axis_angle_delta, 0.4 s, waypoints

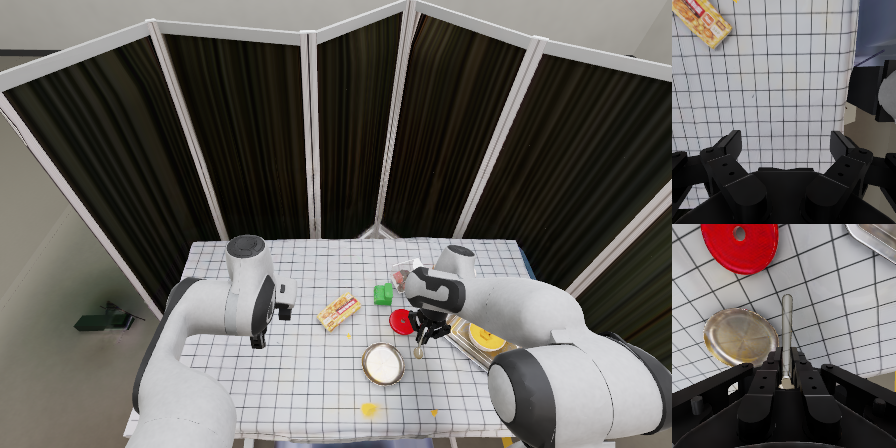R 390 -195 133, -29 15 -94, -36 -93 -4, 8. L 329 250 303, -1 3 -100, -100 1 1, 85. Camera -63 78 1123, 68 0 -74, 2 -100 2

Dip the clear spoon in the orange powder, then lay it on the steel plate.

right position: -2.6 8.8 -4.6; rotation: -0.36 -0.77 0.52 17.9; gripper: 0.0
